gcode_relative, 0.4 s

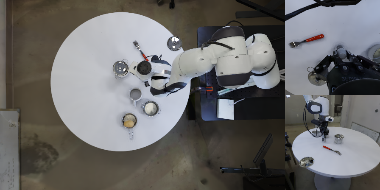R 538 13 56, -1 -1 -100, -28 96 -1, 38. Camera 548 218 1430, 0 -7 -100, -100 2 0

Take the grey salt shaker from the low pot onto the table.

G91 G1 X0.0 Y0.2 Z-10.6 A0.0 B0.0 C0.0 S0.3
